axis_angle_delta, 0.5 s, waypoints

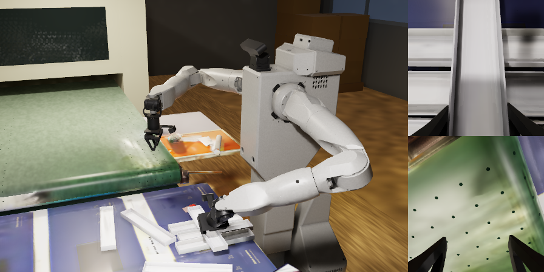R 517 -225 189, -1 0 -100, 45 89 0, 62. L 431 316 50, 3 -67 -74, -100 -3 -1, 55. Base. Camera 883 1662 936, -29 -89 -34, -95 31 0

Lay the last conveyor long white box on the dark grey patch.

right position: 0.4 -1.6 0.2; rotation: -0.02 -0.04 -1.00 1.0; gripper: 6.1
left position: 0.0 0.0 -0.5; rotation: -0.47 0.83 -0.31 0.1; gripper: 5.0
base: 0.0 0.0 0.0
